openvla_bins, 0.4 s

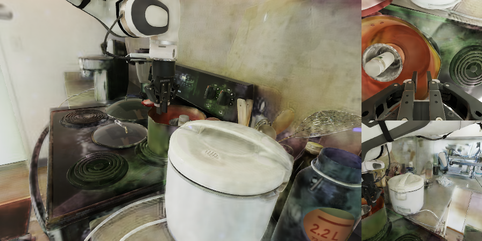R -65 -38 644, -7 93 37, -72 20 -66, 20. Camera 392, 8 -92 -39

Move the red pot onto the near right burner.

121 130 121 128 128 128 57
